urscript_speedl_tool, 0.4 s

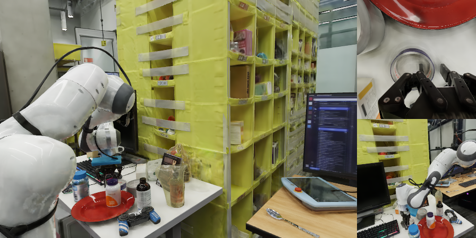R -379 478 1075, 0 100 -1, -99 0 -15, 42. Camera 496, -1 13 99, 100 4 0

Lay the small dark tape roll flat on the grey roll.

speedl(in_tool([0.000, 0.000, -0.001, 0.00, 0.00, 0.00]), a=5)
rq_move(133)
